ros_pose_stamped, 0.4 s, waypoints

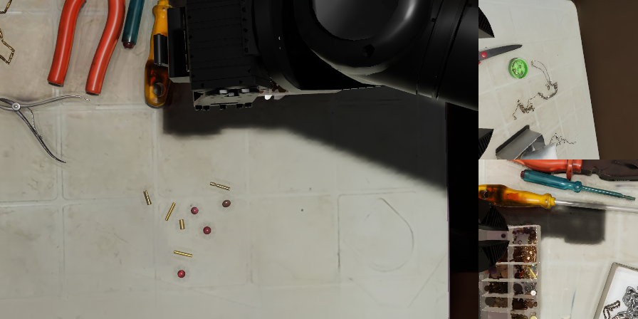R 396 -37 35, 0 1 -100, 5 -100 -1, 11. L 471 339 155, 79 -21 -58, -27 -96 -2, 94. Camera 311 -3 727, -1 -9 -100, 0 -100 9
right_pose: {position: {x: 0.3959, y: -0.0370, z: 0.0352}, orientation: {x: -1.000, y: -0.027, z: 0.001, w: 0.003}}
right_gripper: {position: 0.0106}
left_pose: {position: {x: 0.4710, y: 0.3385, z: 0.1551}, orientation: {x: 0.881, y: -0.123, z: 0.454, w: 0.054}}
left_gripper: {position: 0.0944}

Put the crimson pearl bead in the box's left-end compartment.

right_pose: {position: {x: 0.3844, y: -0.0366, z: 0.0460}, orientation: {x: -1.000, y: -0.028, z: 0.002, w: 0.003}}
right_gripper: {position: 0.0194}
